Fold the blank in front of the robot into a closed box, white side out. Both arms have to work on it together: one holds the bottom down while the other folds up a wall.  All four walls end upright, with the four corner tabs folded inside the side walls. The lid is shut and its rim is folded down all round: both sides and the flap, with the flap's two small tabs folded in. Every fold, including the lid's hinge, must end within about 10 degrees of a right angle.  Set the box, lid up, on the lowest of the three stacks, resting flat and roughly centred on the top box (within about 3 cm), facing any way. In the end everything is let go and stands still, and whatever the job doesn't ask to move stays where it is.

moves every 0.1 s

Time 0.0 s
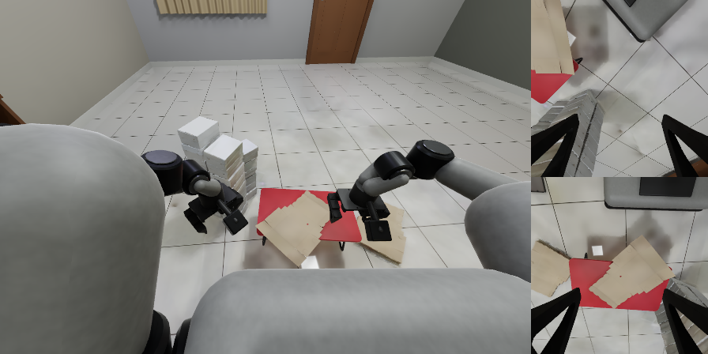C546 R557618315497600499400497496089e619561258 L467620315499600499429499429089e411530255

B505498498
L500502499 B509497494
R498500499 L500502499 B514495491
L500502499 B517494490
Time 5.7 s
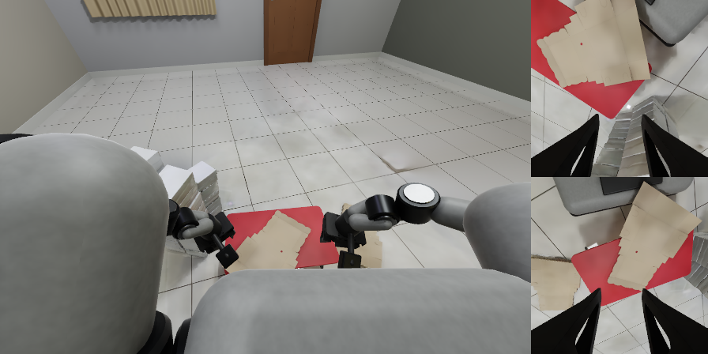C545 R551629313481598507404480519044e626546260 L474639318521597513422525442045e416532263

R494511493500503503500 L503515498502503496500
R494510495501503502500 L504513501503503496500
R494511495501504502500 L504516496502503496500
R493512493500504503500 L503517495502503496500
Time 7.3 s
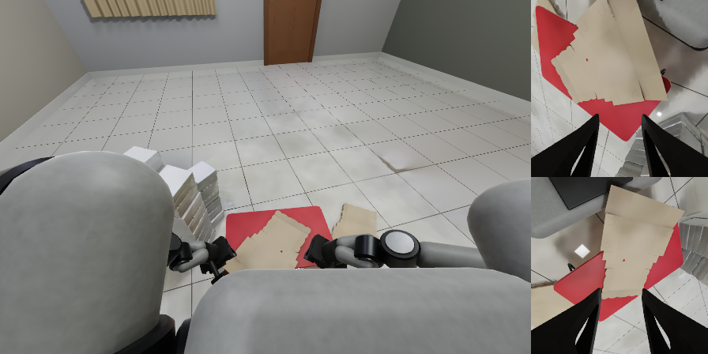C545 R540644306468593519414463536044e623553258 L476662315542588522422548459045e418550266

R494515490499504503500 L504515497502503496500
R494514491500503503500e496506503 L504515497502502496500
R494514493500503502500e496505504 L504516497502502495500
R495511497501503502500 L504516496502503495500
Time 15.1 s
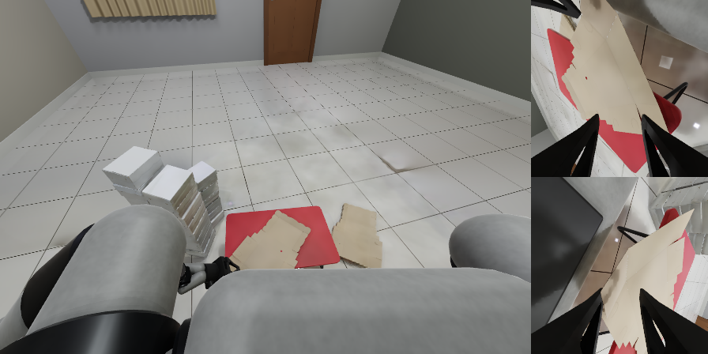C545 R513695294451574547457433560039e591599244 L477684311561575526429567476045e426581252

R503496503499500499495 L500499503
R502499500499500499495
R501499499499500499494
R501499499500500500494
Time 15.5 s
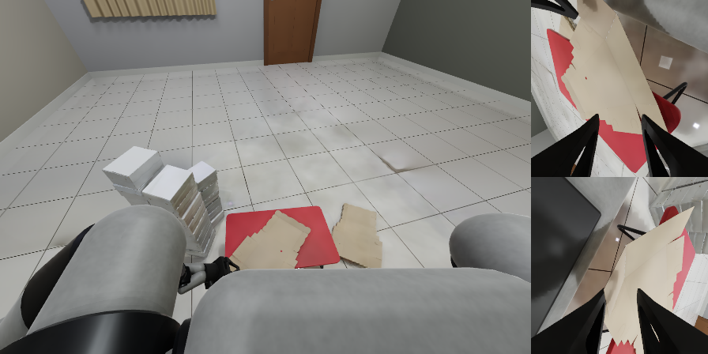C545 R513695295452574546456434561032e591598244 L477684311561575526429566476045e426581252

R500499499500500500494
R501500499500500500494
R500499500500500500494
R500499500500500500494
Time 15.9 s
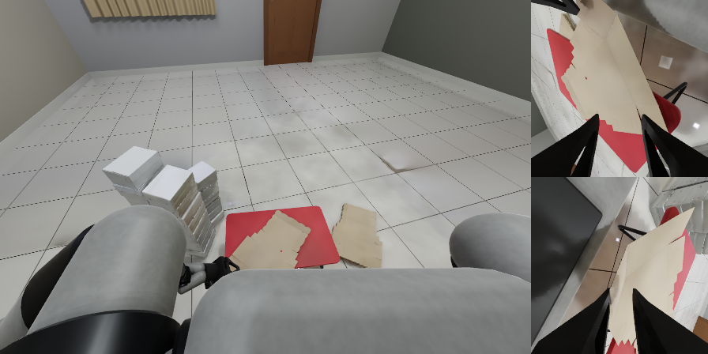C545 R514695294452574546456434560023e592598244 L477684311561575526429566476045e426581252

R500500500500500500494
R500500500500500500494
R500501500500500500494
R500501500500500500494
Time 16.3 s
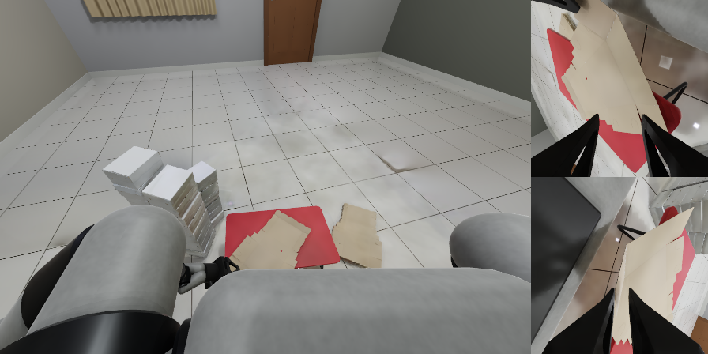C545 R514694294452574546456434560014e592598244 L477684311561575526429566476045e426581252

R500501500500500500494
R500500500500500500495
R500500500500500500495
R500500500500500500495
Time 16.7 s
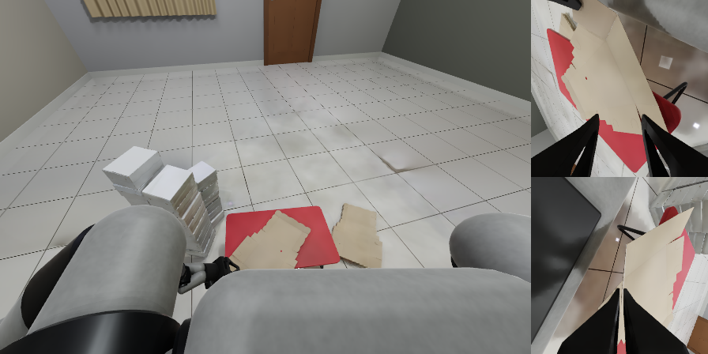C545 R514694294452574546456434560004e592598244 L477684311561575526429566476045e426581252

hold
hold
hold
hold
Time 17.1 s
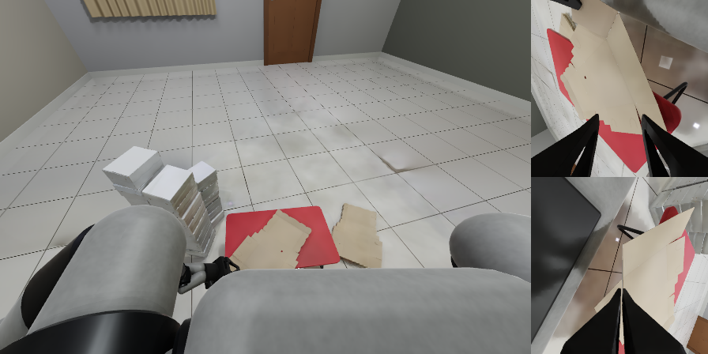C545 R514694294452574546456434560002e592598244 L477684311561575526429566476045e426581252

hold
hold
R506501502
R511501504500498500500
R514501506
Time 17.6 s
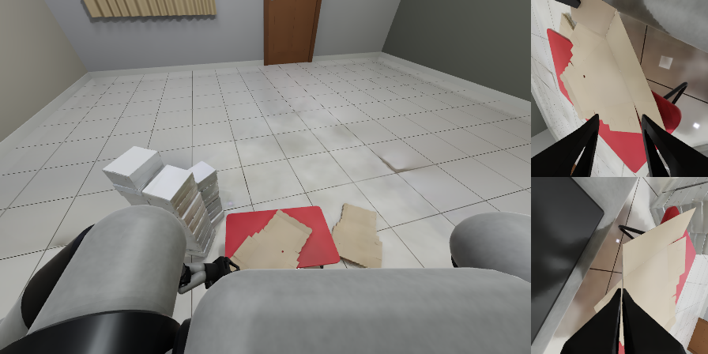C545 R515695294451574545455434560002e593597245 L477684311561575526429566476045e426581252

R515500508500497499500
R515500509500496500500 Le502504494
R517499510501496500500 Le502505494
R512499509 L501502497
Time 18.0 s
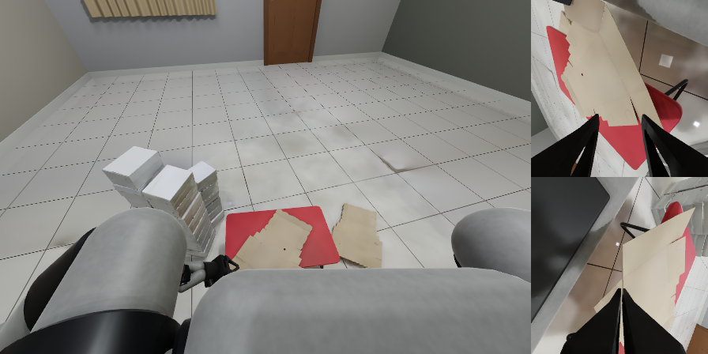C545 R520694297449574543452434558002e596595248 L477683312561575527429566476045e426582251

R511500507501497500500 L501502497
R511500506500495500500
R517500510501495499500
R516501510501497499500
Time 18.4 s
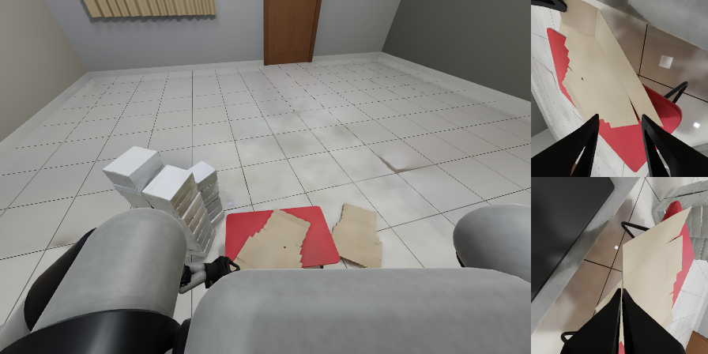C545 R524694299446574540449434555002e599593250 L477684311561575526429566476045e426582251

R514501508500496500500
R514501506500495500500
R518501510501494499500
R515501510501496499500 L499499502e502504495
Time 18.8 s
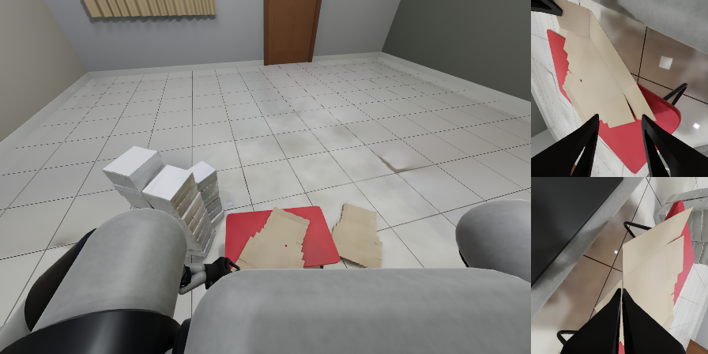C545 R528694300443574536446434552002e600591253 L477684311561575526429566476045e427583250

R513501509501495499500 Le502505494
R513501508501493500500
R517501510501492500500 L502501498
R515500511501495499500e503498503 L499501500
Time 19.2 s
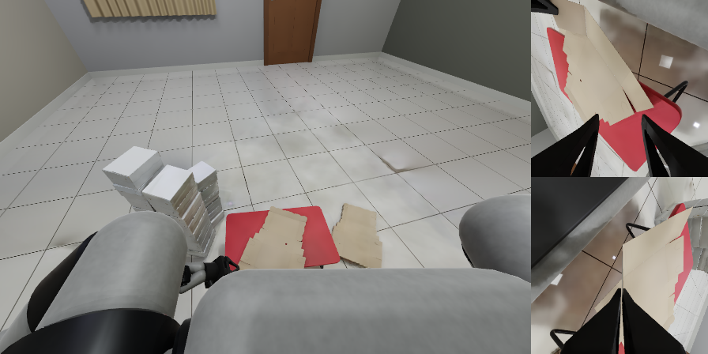C545 R533694303440574531442433547002e601590256 L477683312561575527429566476045e427583249

R514500511501495499500e502499503
R513501507500493499500
R511502504500491500500
R510501507501493499500
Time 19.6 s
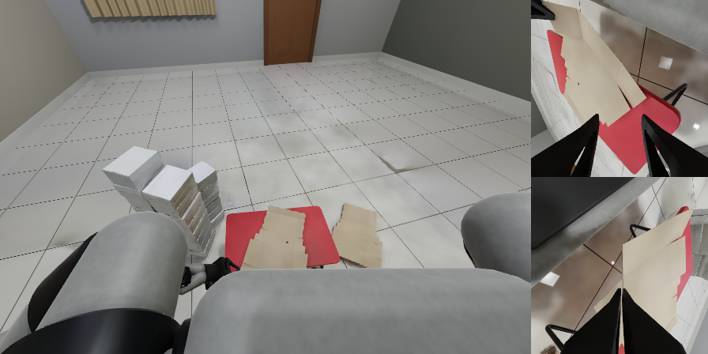C545 R538695304438574525437434541002e602589259 L477684311561575526429566476045e427584249

R511500513501493499500 L499499502
R510499512501492500500
R513500514501491500500 Le502504495
R510500511501494500500 Le502504494
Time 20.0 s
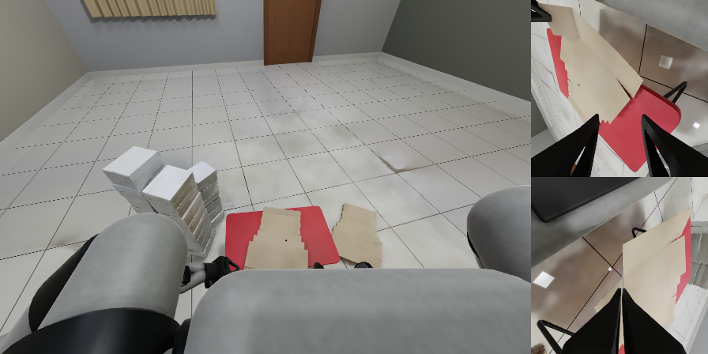C545 R542694308435574518433434534002e601588263 L477683312561575527429566476045e428584248

R507500511501495499500e496504503 L504506498
R505500508500494499500e495505501 L507511498
R504500507500494500500 L508512500
R502501502500495501500 L507510500
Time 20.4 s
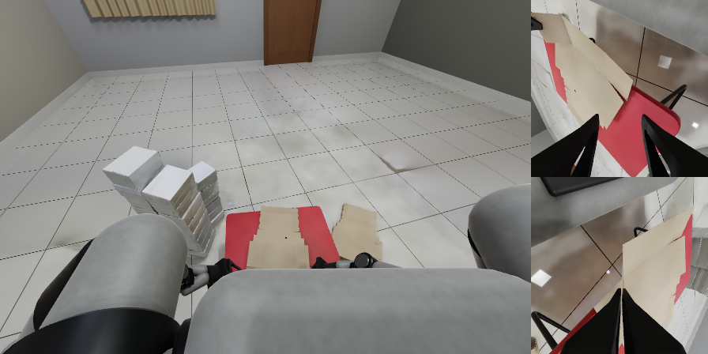C545 R544694311435574513430434528002e600589265 L479688311560575526429566476045e430587248

R503501505500495501500 L506507502
R504501506500495500500 L505506503
R503500507501497499500 L504505502
R502500505e498504497 L504504502
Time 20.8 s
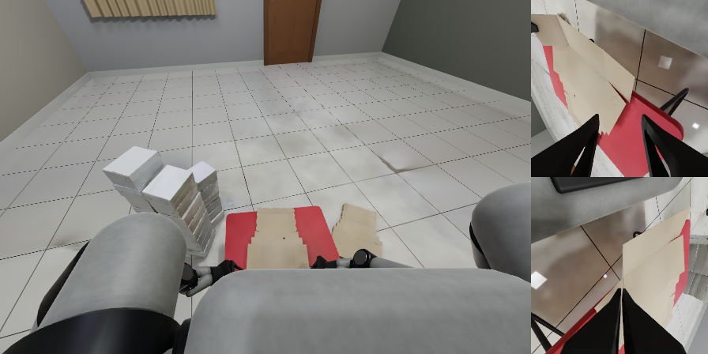C545 R545694312433574510430433524002e598589268 L481690311561575526429566476045e433590249

R502500503e499505494 L503505502
L503505503
R497502495 L503504503
R498503496 L503502503
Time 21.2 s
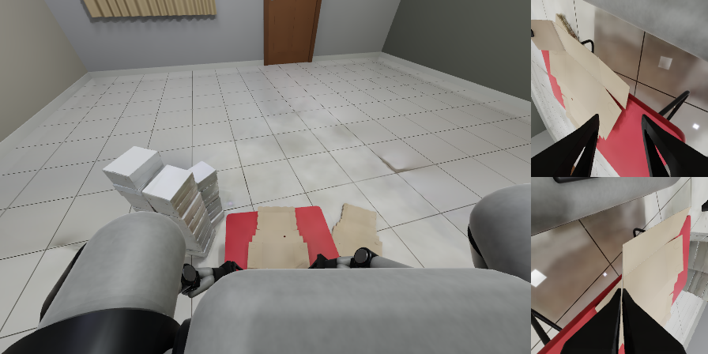C545 R546694313434574511430433524002e598590267 L482693311561575526429566476045e435591249

R499502498 L502503502
L502503502
L502503502
Re498506493 L502503503
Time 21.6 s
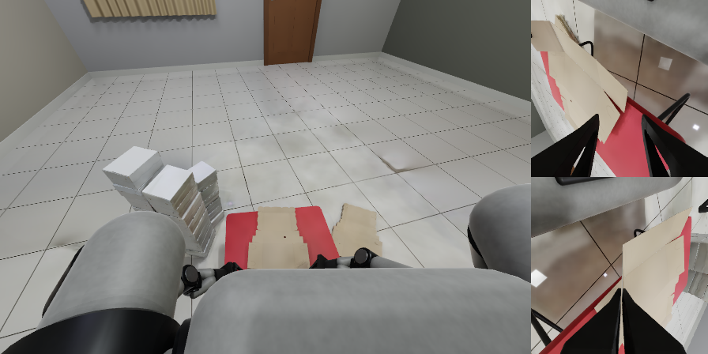C545 R546694313434574510429434524002e598590266 L483694310561575526429566475045e436592250

Re498506492 L502503504
R499501498 L502503503
R499501498 L502502503e506506498
L501503503e506506498
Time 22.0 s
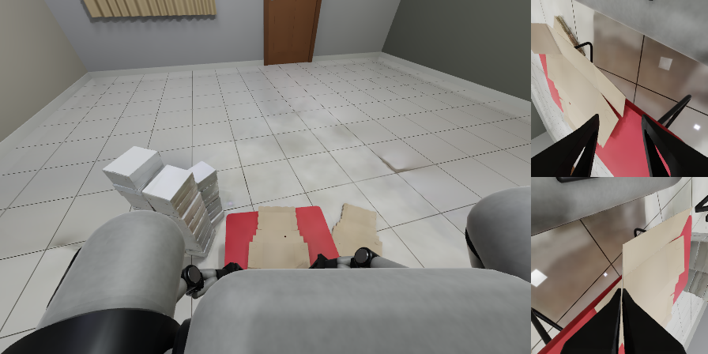C545 R546694314434574511429434524002e598591265 L484696311561575526429566476045e438594250

L502503502
L501503500
hold
L498500501
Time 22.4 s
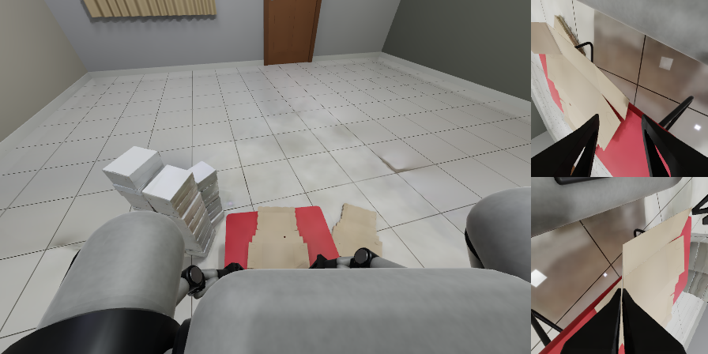C545 R546694313434574511429433524002e597591265 L485697311561575526429566476045e439595250

L498500501
L498500501
hold
hold
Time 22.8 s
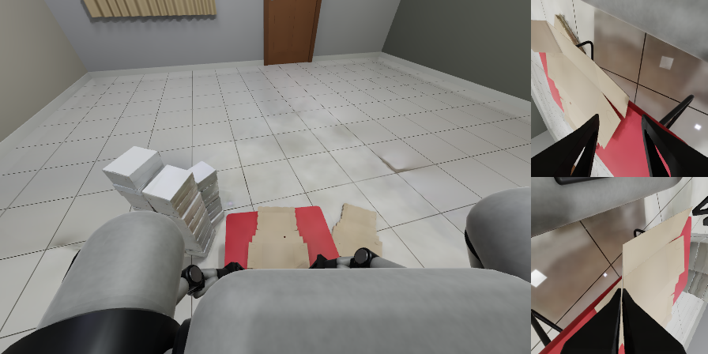C545 R546694313434574511429433524002e597591265 L485696311561575526429567476045e440595250

hold
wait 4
L504504503
L507508505500501500500
L509507506
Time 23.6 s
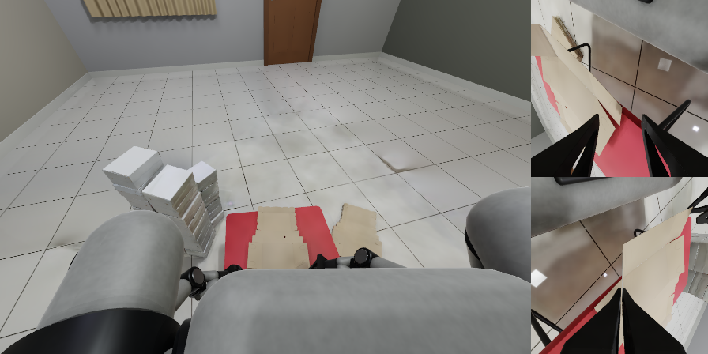C545 R546694313434574510429433524002e597591265 L486699310561575525429566475045e442596251

L510504510
L510505507
L512504504
L515500504
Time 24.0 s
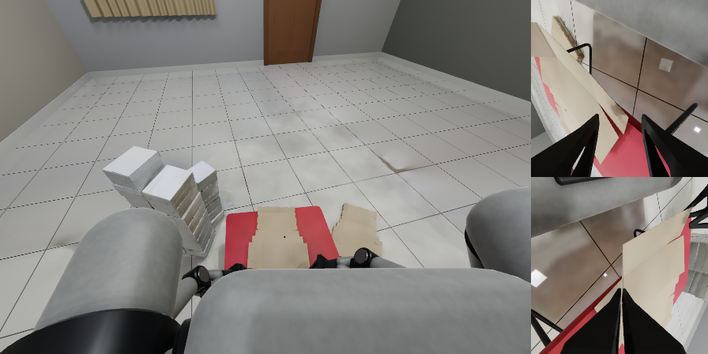C545 R546694313434574510429433524002e597591264 L489701312561575525429566475045e445598253

Re498505494 L514498504
Re498505494 L509493504e495496503
L506488506e491494501
L501486506
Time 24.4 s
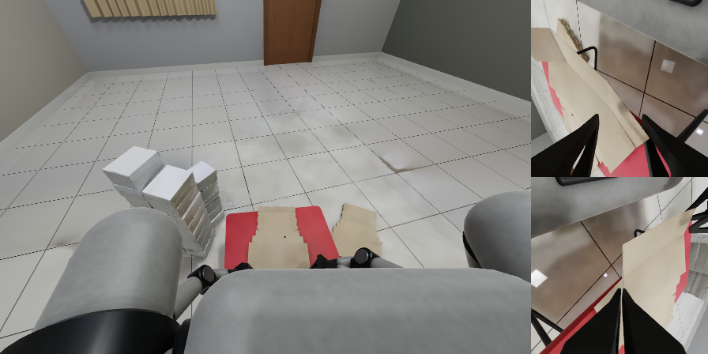C545 R546694313434574510429434524002e597592263 L494699312562574525430567476045e444597253

L498487508
L500489504
L502490503
L504490502
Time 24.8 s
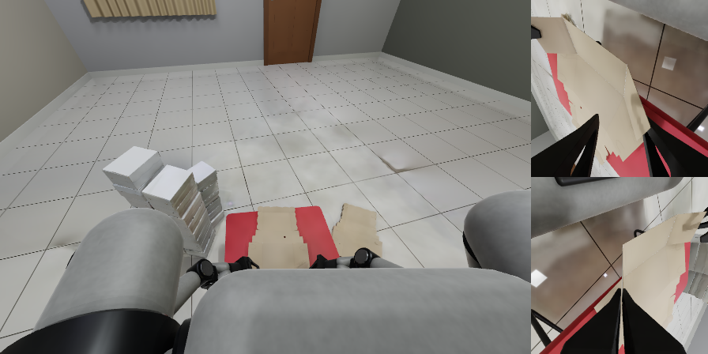C545 R546694313434574510429434524002e597592263 L495693316562574527430567477045e441596252

R499499501500500500540 L502495500
R500500501500500500540e498504496 L499500498
R500499501500500501532e498504496 L498502497
R498498501500500501512 L498501497
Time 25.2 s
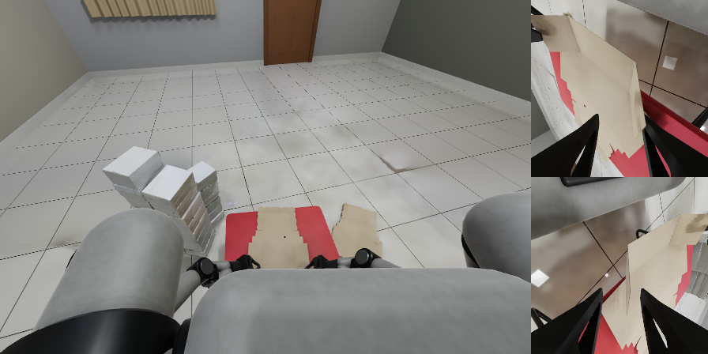C545 R546695313435575510429434524042e597593262 L496692316562574527430567477045e441595252

R498498501 L499501497
L498501497
hold
hold
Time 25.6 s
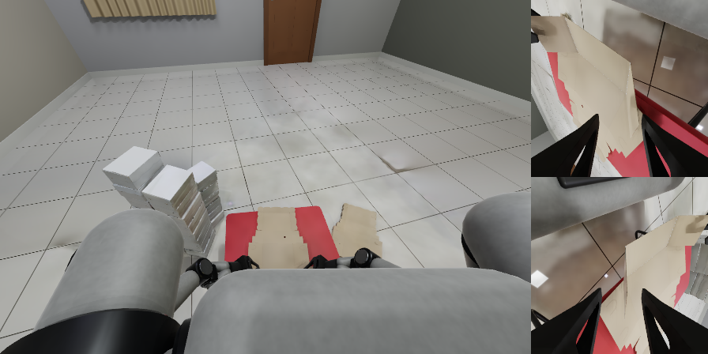C545 R546694312434575510429434524043e597593261 L495693316561575526429566476045e440595251

R497496502503504499500 L504495502
R493492502506507498500 L508491504
R496496498504506498500 L507493502
R502500493504506496500 L504498499
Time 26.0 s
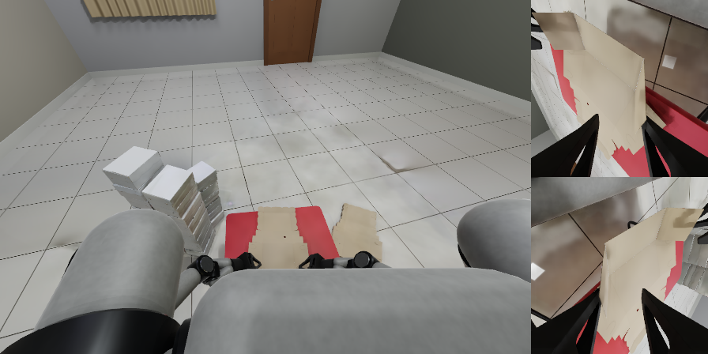C545 R542691315436574520430433525043e599593256 L497690317561574527429567477045e440595251

R499496497506508496500 L501501497
R491492498504505498500 L506498498
R491495497 L511495499
R491495500 L516493500
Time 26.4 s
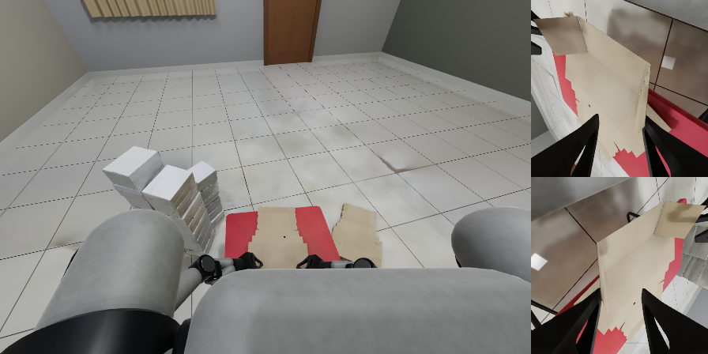C545 R539688315439575527430433526043e601593251 L499689317561575526429566476045e440595251

R492496501 L512494501
R491498500 L512496500
R488499500 L515497500
R489498500 L515497500
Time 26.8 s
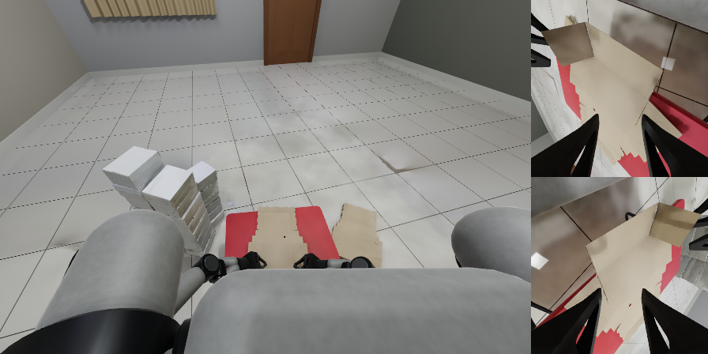C545 R536687315440575527429434525043e601593251 L503688317561575525428565477045e440595250

R490498500 L512498501
R493500499 L510498503
R495501498 L507499502
R496501498 L505499501
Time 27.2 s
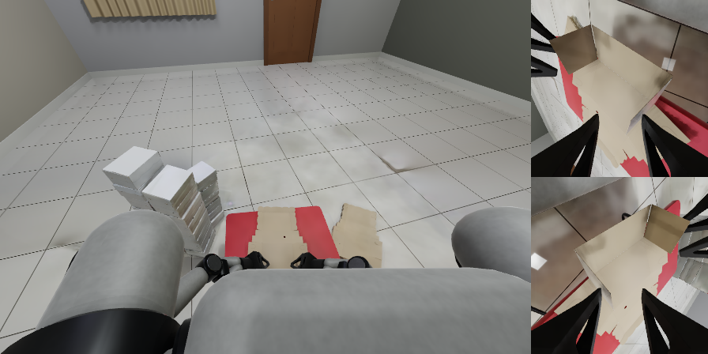C545 R534687315440575527429434525043e600593251 L505687317561575525428566476045e441596250

R504499499 L498497502
R511497500 L493495503
R515496501 L488494504
R519497501500500500500 L483495503500500500500
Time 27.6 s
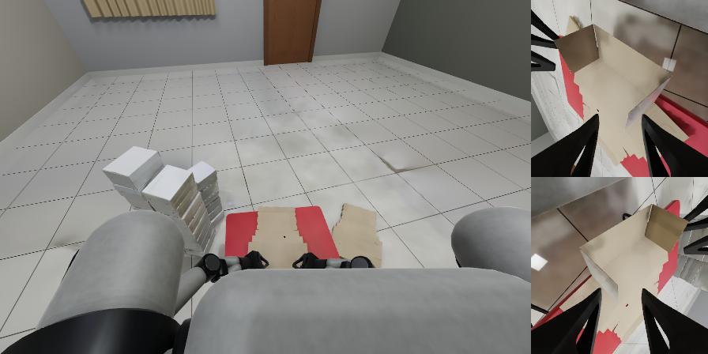C545 R536686315439575527430434526043e602592251 L503686317561575525429566476045e439595250

R518495503 L483494505
R517494503 L483492507
R517494504500501500500 L484492507501500499500
R512495505 L489493507
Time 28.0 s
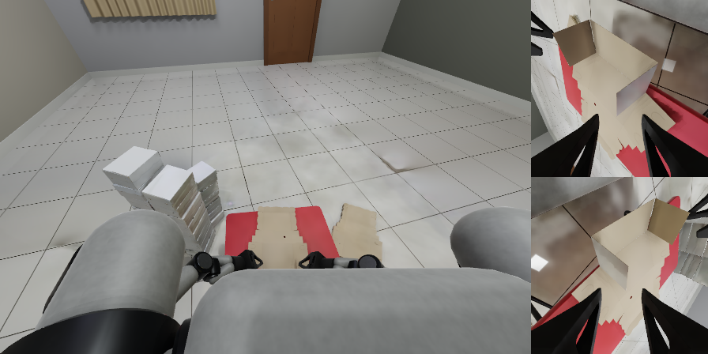C545 R542684315439575527431433527043e605590251 L498685317562574525430567475045e437593251

R509499509 L492497511
R506500513 L494499515
R509501518501500501500 L492500521501500499500
R508501518 L495498522
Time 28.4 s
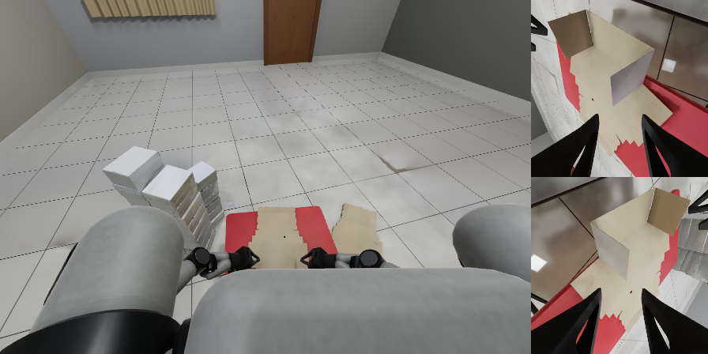C545 R544684319438574527431432527043e604590253 L495685321562574524430567475045e437593254

R508503517 L496498522
R507502517 L495498521
R508502517 L495499520
R506501512 L497498515
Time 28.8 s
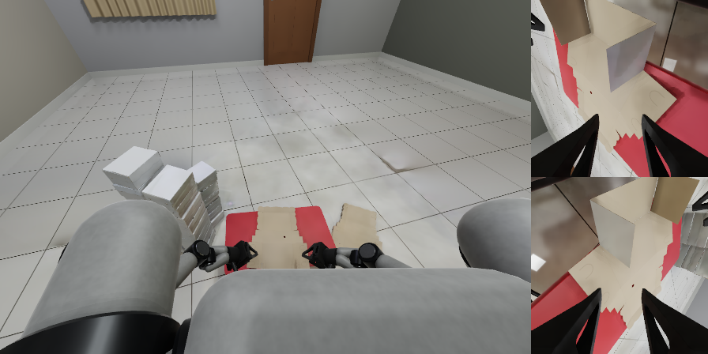C545 R546685325438573527432432527043e602591257 L493686326563574525430567476045e440593258

R506501513500501500500 L498498516501500498500
R505502514 L497499517
R507503517 L496500521
R506501519 L498497523
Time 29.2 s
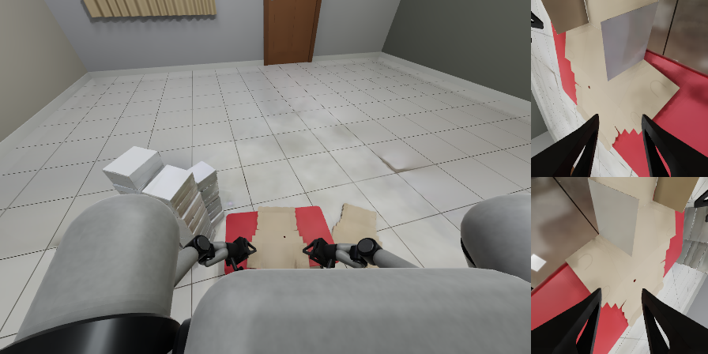C545 R547686329438573527432432528043e599592261 L492687331563574524431568475045e443594263

R506502518501500501500 L498498522
R506502518e488505513 L497499521502499499500
R506502517e488504513 L497499521
R502501512 L500497516
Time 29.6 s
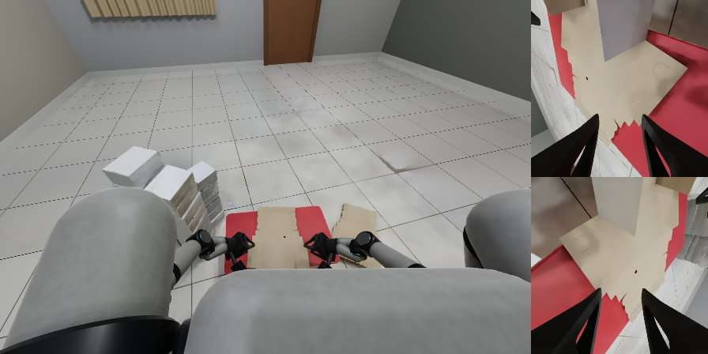C545 R549687335437573527433431527043e595593266 L490688337563573525431568475045e447594269

R502502511 L500498517501500498500
R505504513 L499501517
R506505517500501500500 L499501520
R503503519 L502498522
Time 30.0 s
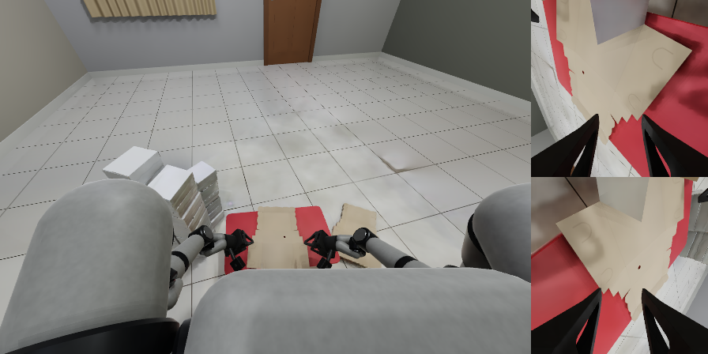C545 R550689339437573527433431528043e591593272 L489690341564573525431568475045e451593276

R502502518 L502498522
R502502517501500501500 L502499522
R505506516 L501502519501500498500
R504507512 L500503515
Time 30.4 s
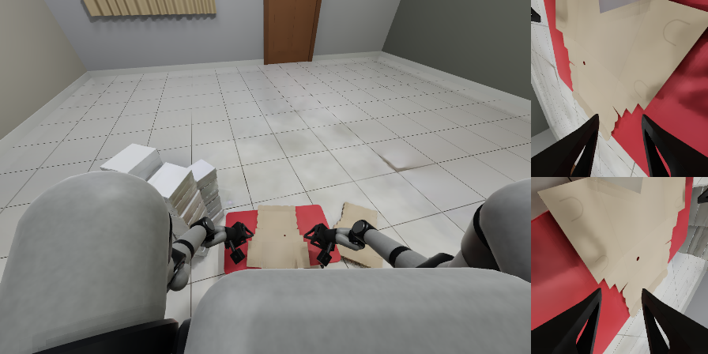C545 R546689345436572527433431527043e584595276 L483690346564572526432569475045e450594281

R502508509 L500506511
R501508508500500501500 L503507509
R502510508 L504508509
R503509509e498517501 L502507511
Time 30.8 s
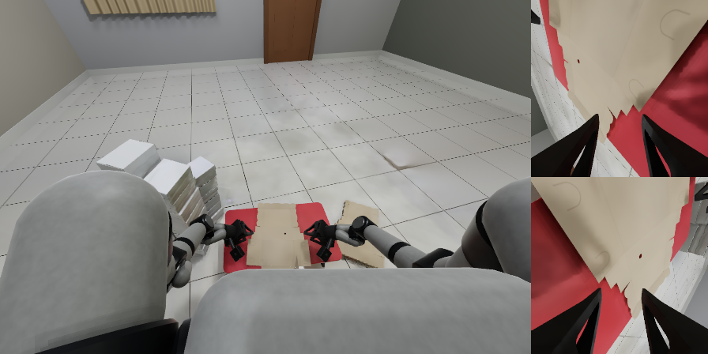C545 R546684348435571527433430526043e585591279 L484686348564572526433569474045e451590282

R502509507e494512504 L502504512501499499500e505507507
R499508503e500512501 L504502510e501507507
R499510500 L502504507
R503510502 L500505505
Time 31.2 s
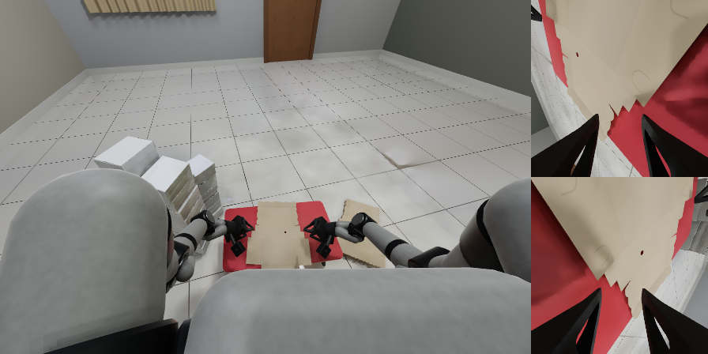C545 R546687348435571527434430526043e583595278 L484687349564572527433569474045e452593282

R503508503e502510500 L501504505
R502505505 L504503505
R502505505 L502504506e501505506
R503505504 L499506503
